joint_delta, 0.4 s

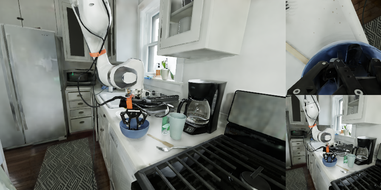R joints -1 16 -9 -138 4 154 -44, 483 -97 60, -1 -1 -100, -52 85 0, 36. Camera 16 -403 365, 85 47 -21, 49 -87 4

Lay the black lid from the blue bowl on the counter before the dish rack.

R498499503499516501495464
